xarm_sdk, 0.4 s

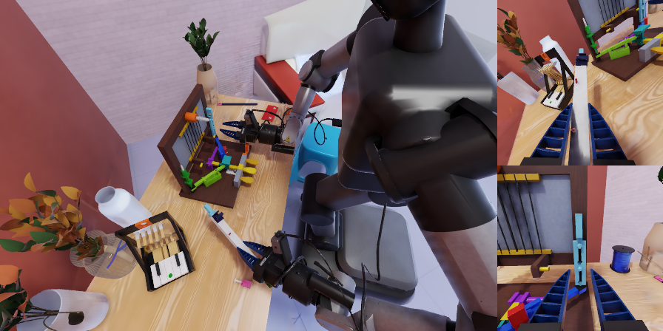R 477 -154 136, 100 -1 1, -1 -100 0, 34. L 274 318 126, 91 -32 -25, -40 -80 -44, 26. Camera 220 458 796, 13 -55 -83, -97 -22 -1
right.set_servo_cartesian([477.1, -153.6, 136.4, -6.4, -89.5, -174.3])
right.set_gripper_position(283)
left.set_servo_cartesian([274.2, 318.5, 126.5, -119.2, -59.5, -83.6])
left.set_gripper_position(215)

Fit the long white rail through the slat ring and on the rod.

right.set_servo_cartesian([477.1, -153.7, 136.5, -9.2, -89.4, -171.4])
right.set_gripper_position(277)
left.set_servo_cartesian([352.8, 245.1, 128.8, -102.4, -50.9, -110.3])
left.set_gripper_position(0)
